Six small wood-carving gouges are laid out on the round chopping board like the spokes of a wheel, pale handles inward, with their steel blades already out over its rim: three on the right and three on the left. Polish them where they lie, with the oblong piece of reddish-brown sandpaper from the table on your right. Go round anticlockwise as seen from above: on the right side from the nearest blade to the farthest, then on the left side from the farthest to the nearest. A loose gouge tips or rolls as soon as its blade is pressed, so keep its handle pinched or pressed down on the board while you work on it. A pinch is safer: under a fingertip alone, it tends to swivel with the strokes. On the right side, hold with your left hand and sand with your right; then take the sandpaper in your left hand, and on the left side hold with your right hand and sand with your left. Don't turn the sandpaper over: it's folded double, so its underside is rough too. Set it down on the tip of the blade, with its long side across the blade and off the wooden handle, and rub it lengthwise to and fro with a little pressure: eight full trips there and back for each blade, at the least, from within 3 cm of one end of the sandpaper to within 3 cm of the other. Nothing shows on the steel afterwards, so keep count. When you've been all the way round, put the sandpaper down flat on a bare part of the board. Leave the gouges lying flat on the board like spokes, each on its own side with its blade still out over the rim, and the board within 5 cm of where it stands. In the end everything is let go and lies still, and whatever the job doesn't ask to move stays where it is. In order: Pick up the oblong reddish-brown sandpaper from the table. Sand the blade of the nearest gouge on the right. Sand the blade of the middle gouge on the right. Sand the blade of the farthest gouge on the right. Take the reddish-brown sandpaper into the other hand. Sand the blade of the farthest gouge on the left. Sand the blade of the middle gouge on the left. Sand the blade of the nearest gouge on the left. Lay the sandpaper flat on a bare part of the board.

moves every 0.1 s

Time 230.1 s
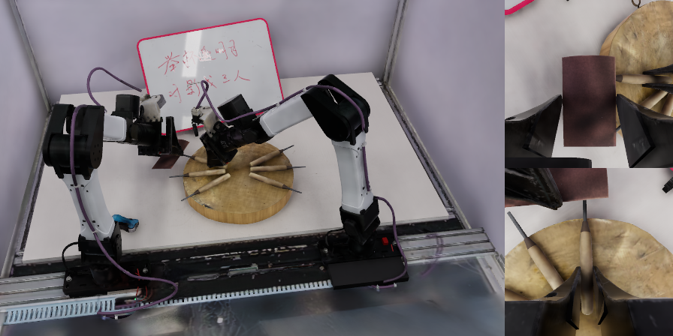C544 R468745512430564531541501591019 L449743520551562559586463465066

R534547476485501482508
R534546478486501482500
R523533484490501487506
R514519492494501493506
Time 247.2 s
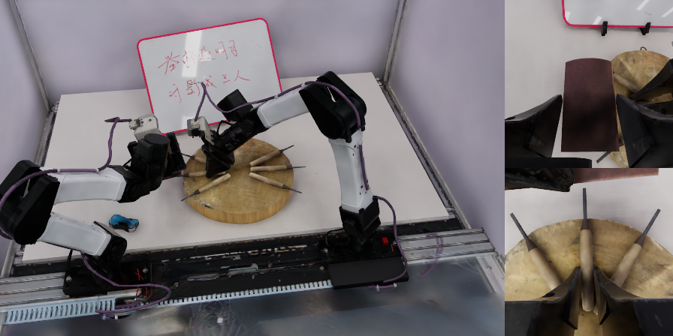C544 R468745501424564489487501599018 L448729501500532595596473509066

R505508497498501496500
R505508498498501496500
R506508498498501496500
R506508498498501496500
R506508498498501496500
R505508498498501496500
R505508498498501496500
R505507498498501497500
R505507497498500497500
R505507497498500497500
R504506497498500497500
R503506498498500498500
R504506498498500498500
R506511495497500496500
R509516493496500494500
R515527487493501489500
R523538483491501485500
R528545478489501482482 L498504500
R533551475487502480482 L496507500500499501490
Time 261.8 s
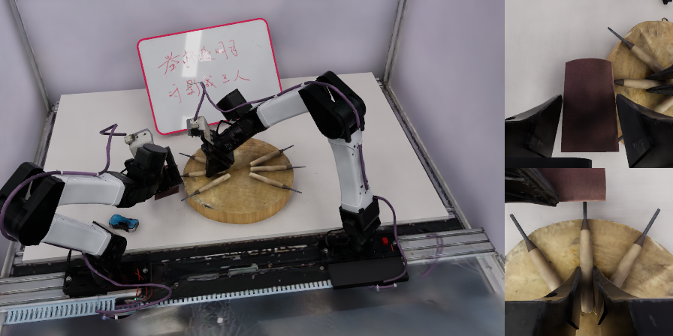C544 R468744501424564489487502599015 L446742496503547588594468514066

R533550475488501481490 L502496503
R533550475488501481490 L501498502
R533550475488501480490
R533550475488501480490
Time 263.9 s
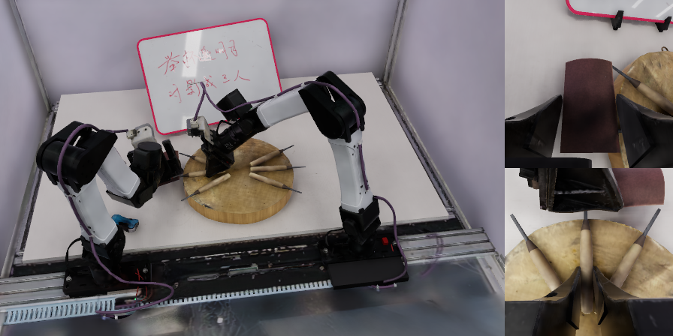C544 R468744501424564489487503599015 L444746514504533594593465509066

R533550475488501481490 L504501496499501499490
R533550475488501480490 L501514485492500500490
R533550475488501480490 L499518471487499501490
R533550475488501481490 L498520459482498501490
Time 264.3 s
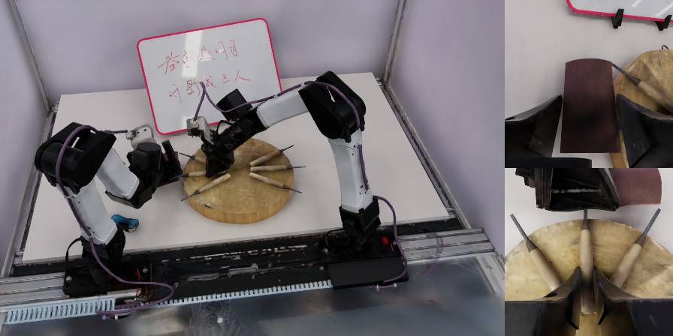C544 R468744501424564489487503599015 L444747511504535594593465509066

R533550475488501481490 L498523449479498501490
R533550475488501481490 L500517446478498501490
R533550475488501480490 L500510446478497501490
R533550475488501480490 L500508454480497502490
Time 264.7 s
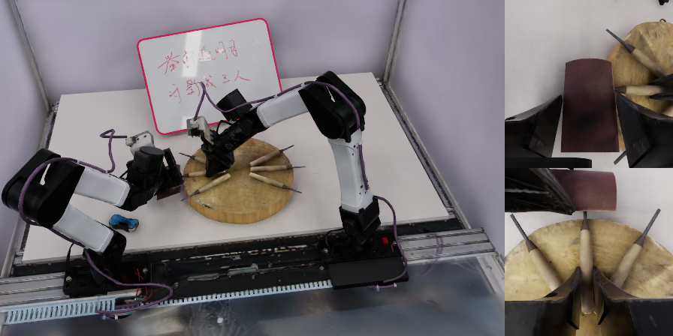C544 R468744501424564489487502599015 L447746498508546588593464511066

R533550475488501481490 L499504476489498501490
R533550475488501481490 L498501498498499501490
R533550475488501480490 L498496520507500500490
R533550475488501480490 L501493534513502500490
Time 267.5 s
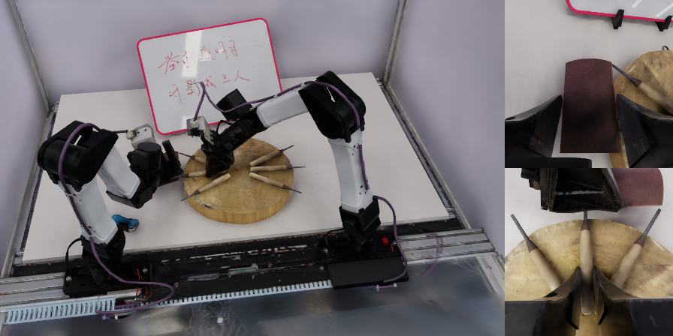C544 R468744501424564488487503599015 L444747514504533594593465508066

R533550476488501481490 L505501496499501500490
R533550476488501481490 L501514485493499500490
R533550476488501480490 L499517471487498500490
R533550476488501480490 L498519459483498501490
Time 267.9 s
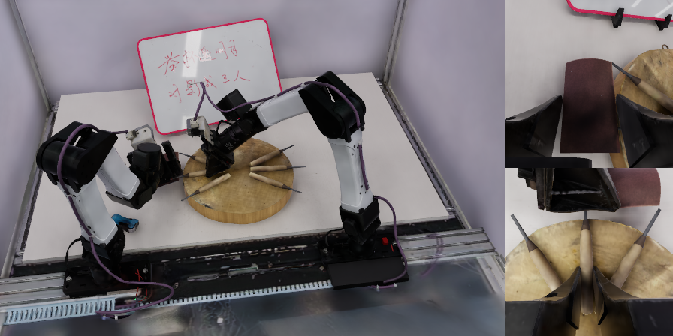C544 R468744501424564488487503599015 L445747511504535594593465509066

R533550476488501481490 L498522449479498502490
R533550476488501481490 L500516446478498502490
R533550476488501481490 L500510447478497501490
R533550476488501480490 L499508455480497502490
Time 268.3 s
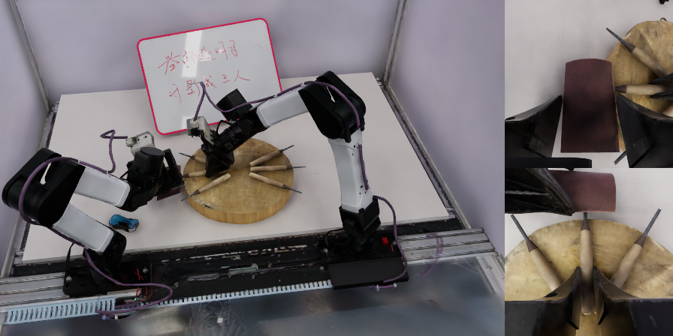C544 R468744501424564488487503599015 L447746498507546588593464511066

R533550475488501480490 L499504477489498501490
R533550476488501480490 L498500498498499500490
R533550476488501481490 L499496519507500500490
R533550476488501481490 L502492534513502499490
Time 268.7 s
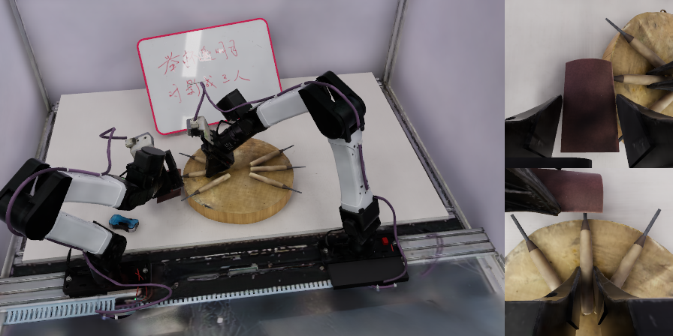C544 R468744501424564488487503599015 L447746497507548587593464512066

R533550476488501480490 L504490540517503499490
R533550476488501480490 L504482545519503499490
R533550476488501480490 L505479545519503499490
R533550476488501481490 L503475548519502499490
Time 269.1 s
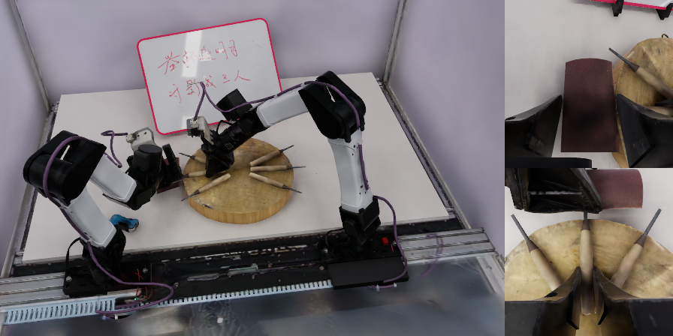C544 R468744500424564488487503599015 L445747509505537593593465510066

R533550476488501481490 L506475538516502499490
R533550476488501481490 L506488517507501499490
R533550476488501480490 L505501496499501500490
R533550476488501480490 L501513485493499500490
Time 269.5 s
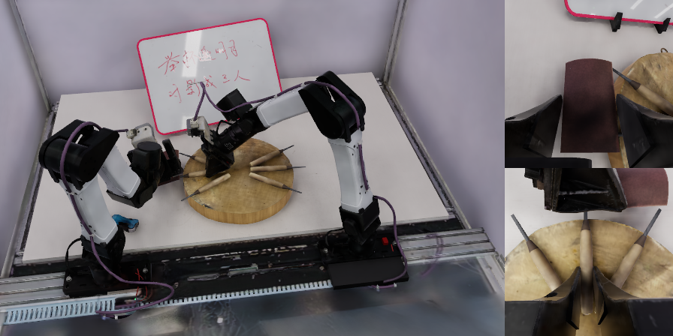C544 R468744500424564488487503599015 L444747514504533594594466508066

R533550476488501481490 L499517471488499501490
R533550476488501481490 L499520458483498501490
R533550476488501481490 L498522449479498501490
R533550476488501481490 L500516446478498501490
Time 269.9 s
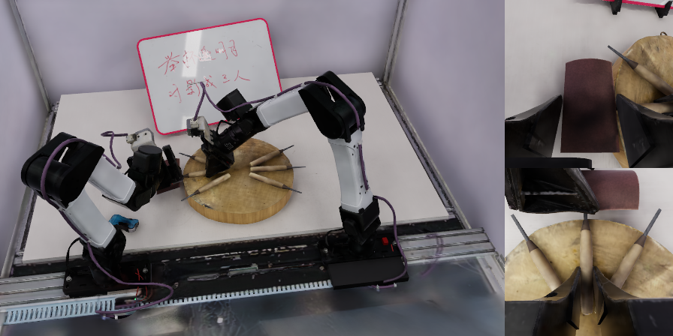C544 R468744500424564488487503599015 L446747505506540591593465509066

R533550476488501481490 L500510446477497501490
R533550476488501481490 L499508454480497502490
R533550476488501480490 L499504477489498501490
R533550476488501480490 L498501498498499501490
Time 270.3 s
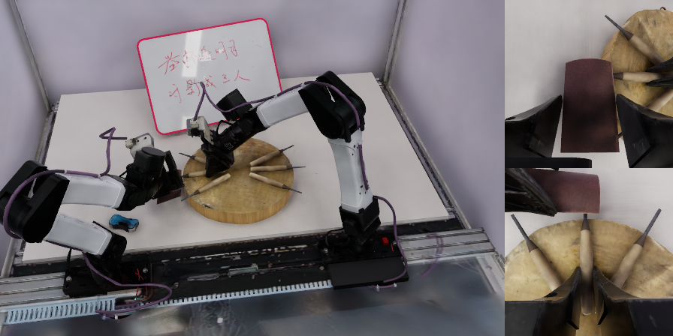C544 R468744500424564488487503599015 L448746495508549587592464512066

R533550476488501481490 L499497519507500500490
R533550476488501481490 L502493534513501499490
R533550476488501480490 L503490540517503499490
R533550476488501481490 L504483545519503499490
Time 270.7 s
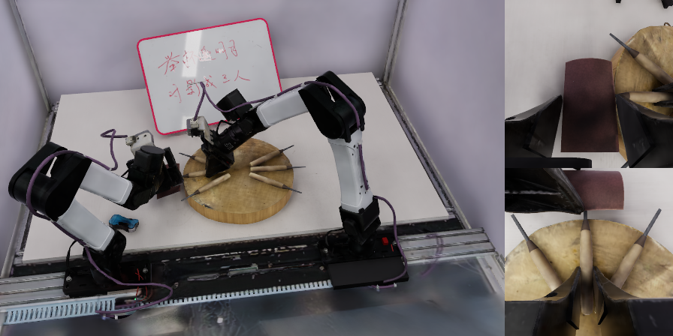C544 R468744500424564488487503599015 L446747503505543590593465512066

R533550476488501481490 L504478545519503499490
R533550476489501481490 L504475547519502499490
R533550476489501480490 L506475537516502499490
R533550476489501481490 L506488517507501499490
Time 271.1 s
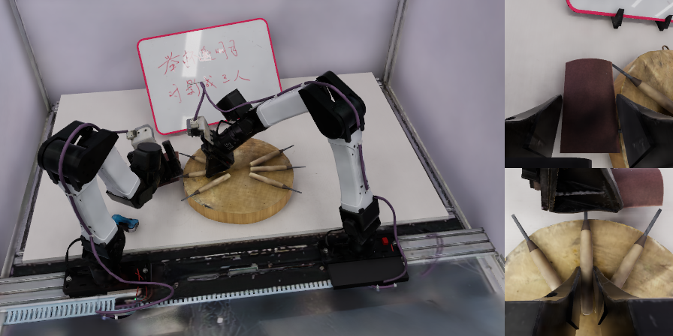C544 R468744500424564488487503599015 L444747514504533594593465508066

R533550476489501481490 L504501497499501500490
R533550476489501481490 L501514486493499500490
R533550476489501480490 L498518472487498501490
R533550476489501480490 L498520458483498501490
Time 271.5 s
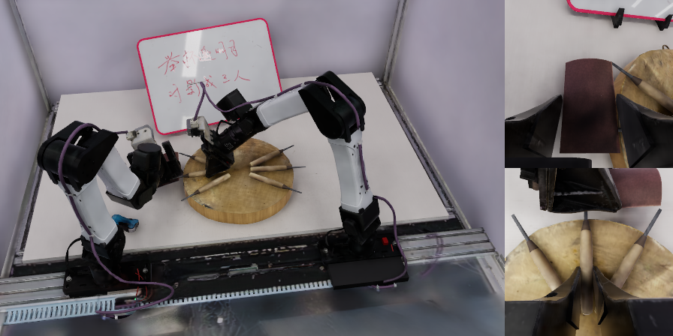C544 R468744500424564488487503599015 L445747511504535594593465509066

R533550476489501481490 L498522448479498502490
R533550476489501481490 L500517445478498501490
R533550476489501481490 L500510446477498501490
R533550476489501481490 L499508455480497502490
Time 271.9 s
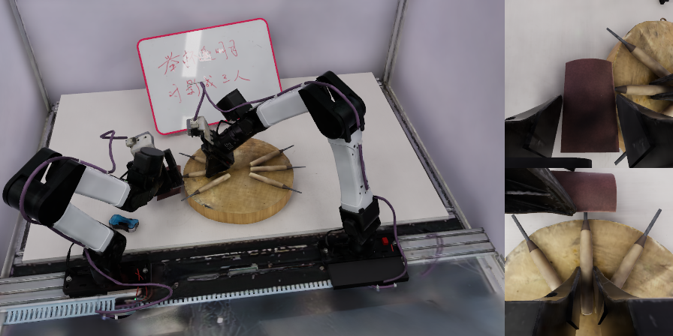C544 R468744500424564488487503599015 L447747498508546588593464511066

R533550476489501480490 L499489474488496501490
R533550476489501480490 L500472493496494500490
R533550476489501481490 L498475501500494500490
R533550476489501481490 L497484503502496500490
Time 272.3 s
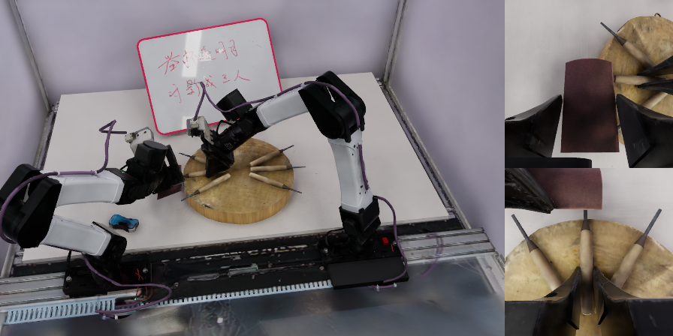C544 R468744500424564488487503599015 L448741495507550587592463514066

R533550476489501480490 L494500501
R533550476488501480490 L493507501499499502490
R533550476489501481490 L494507500
R533550476489501481490 L495504502
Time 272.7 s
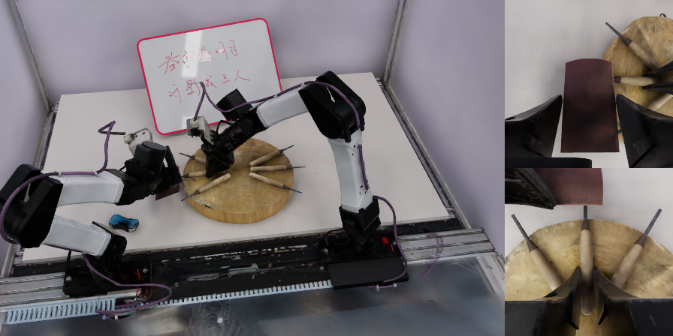C544 R468744500424564488487503599015 L447743495505551586592465515066

R533550476489501480490 L498500504502501500490
R533550476488501480490 L499499506503501499490
R533550476489502481490 L500499505503501499490
R533550476489501481490 L501498504
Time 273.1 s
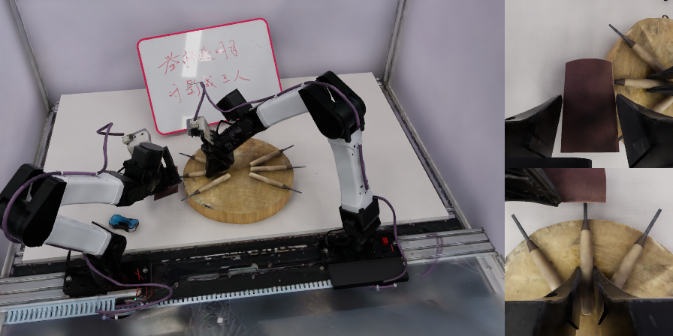C544 R468744500424564488487503599015 L446743496505550587592465514066

R533550476489501480490 L502497503
R533550476489501481490 L502497502
R533550476488501481490 L501498501
R534550476488501480490
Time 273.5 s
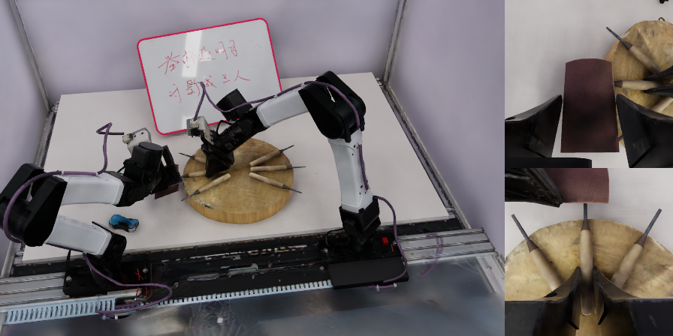C544 R468744500424564488487503599015 L446743496506548587592464513066

R533550476489501480490
R533550476489501481490
R533550476488501481490
R533550476489501480514
R533549476489501480506
R533548476489501480508
R533548480490502481500
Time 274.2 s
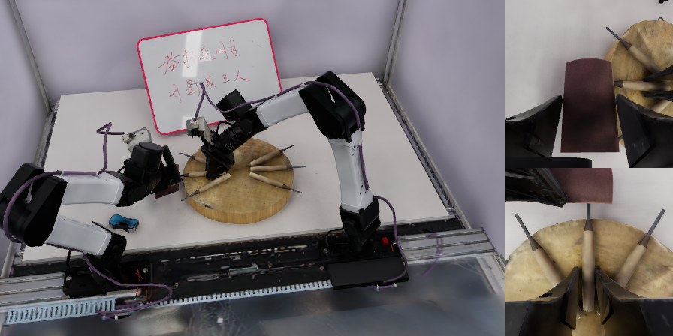C544 R468744500425564487486504599022 L446743496506548587592464513066

R523534486493502487506
R513521493496501492506
R503507500499501498500
R493493508503500504500
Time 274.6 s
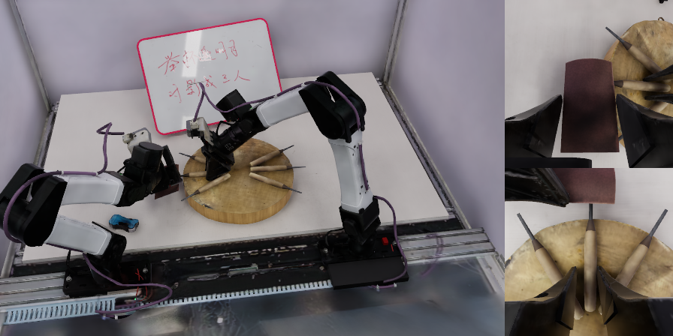C544 R468744499425564486486504599027 L446743496506548587592464513066

R492483509505500506500
R491472508506500508500
R491465507508500509500
R491457507509500510500
R490458508509500510500
R487458508508499512500
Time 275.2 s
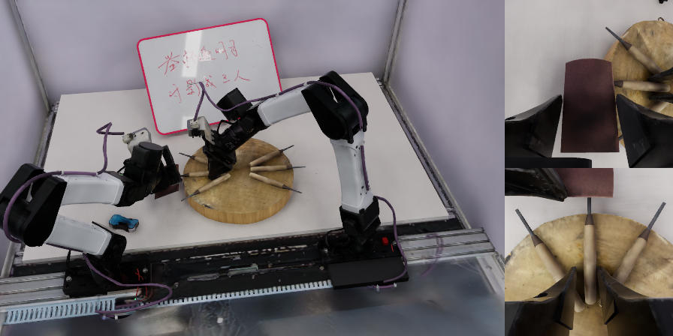C544 R470744499427567489488503599028 L446743496506548587592464513066

R485461508508498513500
R484463508508498513500
R483462508508498513500
R483462508508498513500
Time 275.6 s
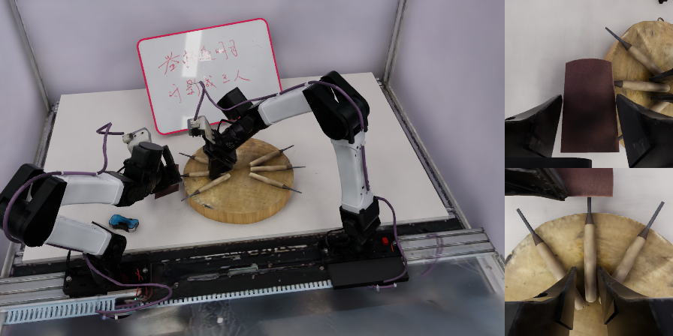C544 R470742499426567489488503599028 L446743496506548587592464513066

R484464508508498513500
R485470508506498512500
R487480506504498509500
R490490503502498506500
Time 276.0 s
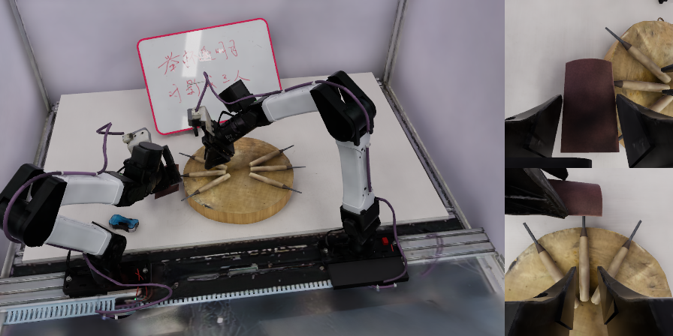C544 R467735501421561492487496599028 L446743496506548587592464513066

R493496502501498503500
R496499501
R498501501
R500504500
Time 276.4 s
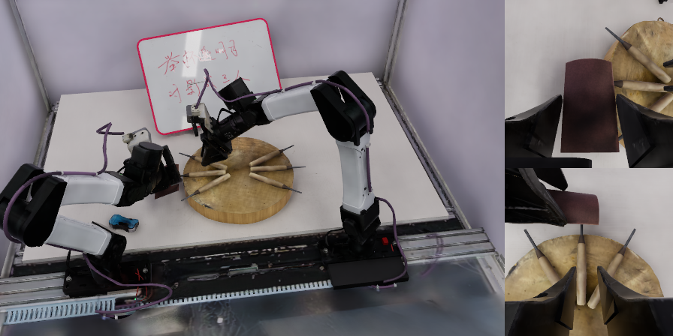C544 R466733501419558492486494599028 L446743496506548587592464513066

R501506500
R501506500
R501506499
R501506499
R502506499
R502505500
R502503500
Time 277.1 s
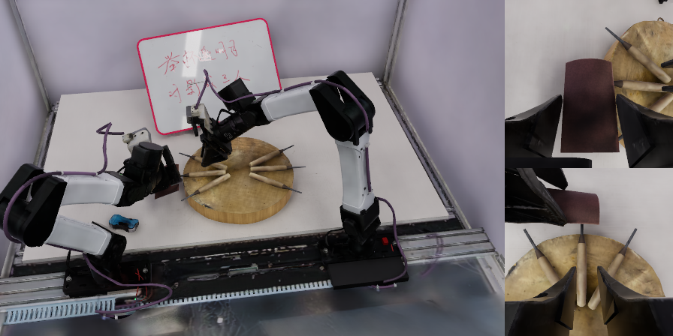C544 R466734501419558492486495599028 L446743496506548587592464513066

R501502500
hold
R501501499
hold
hold
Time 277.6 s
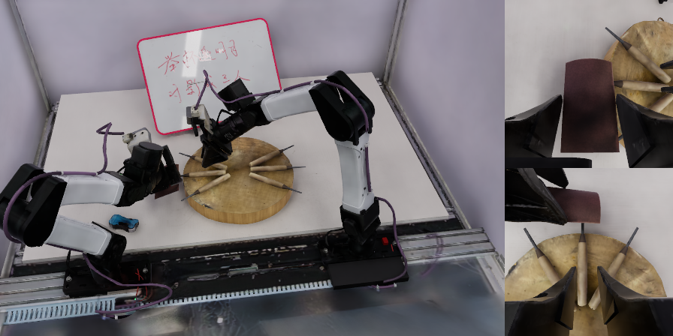C544 R466734501420559491486495599028 L446743496506548587592464513066

hold
hold
hold
R509504492497494496500 L497495499499498501490
R518510483494487492500 L494491498498495502490
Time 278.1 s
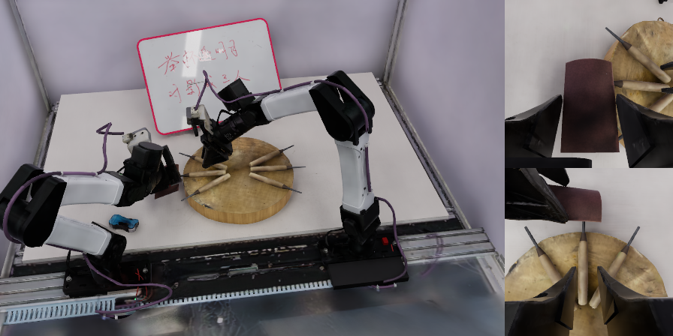C544 R467734500421560490484496599028 L446743496506548587592464513066

R521508476493480492500 L491481492498489502490
R523507473492476493500 L489472488499483502490
R523506473492474494500 L492472479502479501490
R522504472493474496500 L493479471503476502490
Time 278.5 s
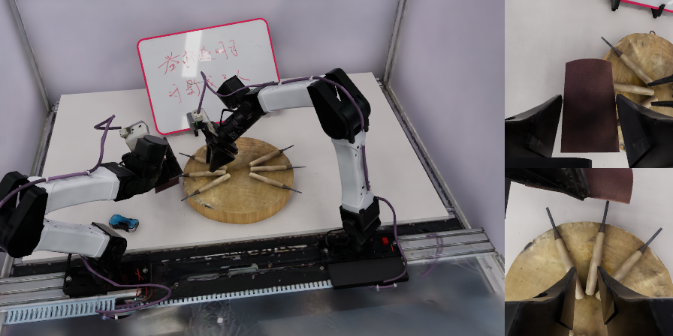C544 R471735496429565473464500593028 L447734493499547588590462521066

R519504473493474497500 L493488465502475503490
R517505474494475498500 L491490465503475503490
R510505481496480500500 L491487468504476503490
R505505488498485502500 L490488472505478504490
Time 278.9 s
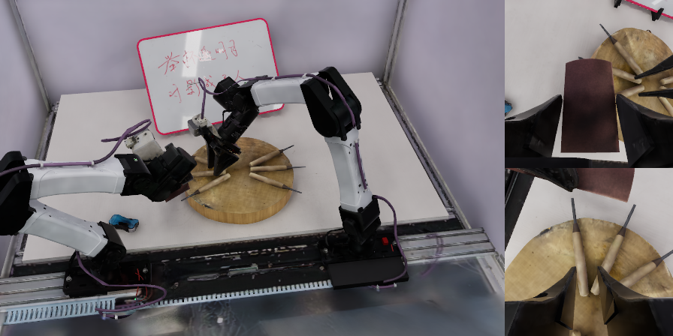C544 R474736492438566458445502584028 L453730483488548587585460533066

R503503491498490502500 L487488478506482505490
R501501493497494502500 L487490484505487505490
R502500493497496502500 L488492488505492505490
R503500492496498501500 L493491491504496505490
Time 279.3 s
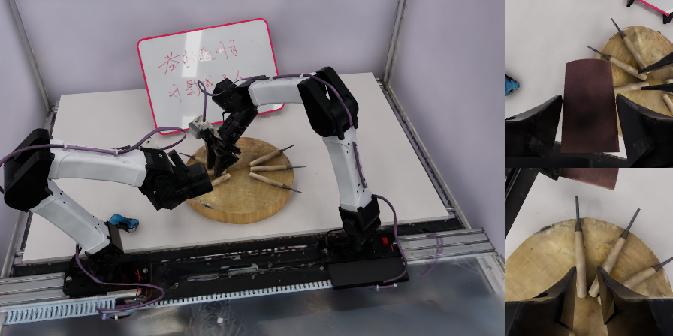C544 R474736492439566455440499580028 L453730477479549585582461542066

R503500492495499500500 L497492493504499506490
R503500492495499500500 L498493495503500506490
R503500493495499500500 L498493496503500506490
R503501495496500500500 L499493496502501506490
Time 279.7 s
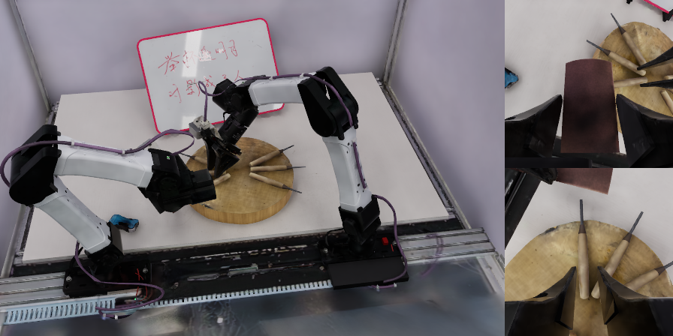C544 R474736491439564453439500579028 L455731475479549585582461543066

R502502498 L501494495502502507490
R502502499 L500494496502502507490
R502503500 L498495497502501507490
R502503500 L495494499502500506490
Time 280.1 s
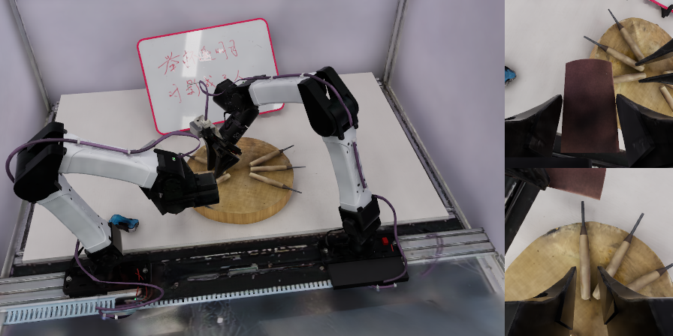C544 R474735491439563452439501579028 L457731474480549585582462542066

R502503499 L494494499502500506490
R501503499 L494494499502501506490
R501502499 L494494499502501506490
R501502499 L495495500502501506490
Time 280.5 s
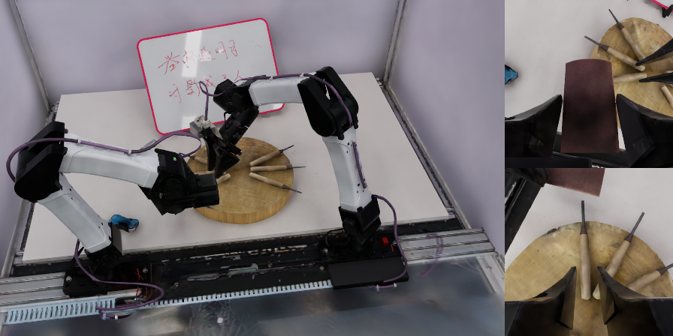C544 R474736491439563452439501579028 L456730474479549585583463542066

R501502499 L495495501502501505490
L496496502502500504490
L497496502502500502490
L499497501
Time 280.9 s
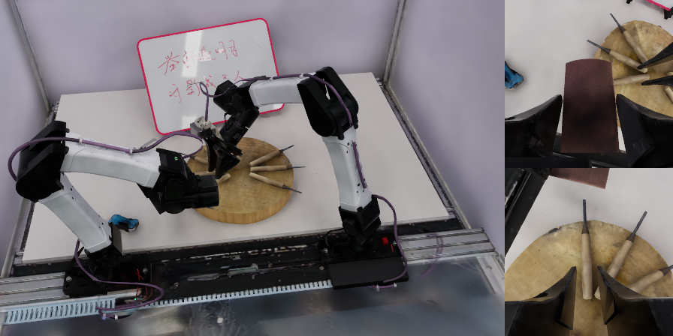C544 R475736490439563452439502579028 L455729474477547585584466541066

hold
hold
hold
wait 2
R499506500
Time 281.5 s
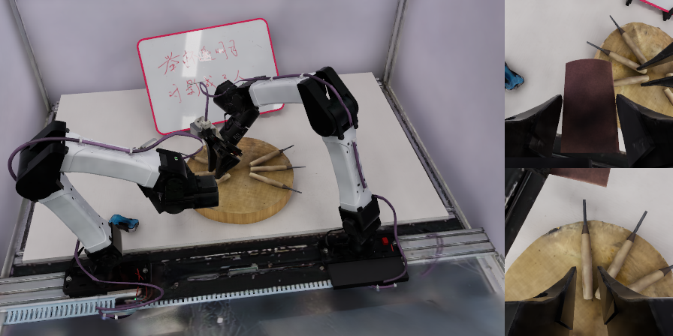C544 R475736490439563452439503580028 L455729474477546586584466541066

R500511500
R500514500
R499514500
R498511501
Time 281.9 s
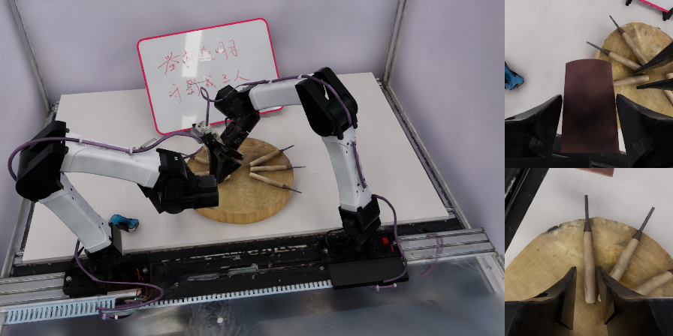C544 R475740490440563451440503580028 L455729474477546586584466541066

R498510502
R497509502
R497508502
R498507501
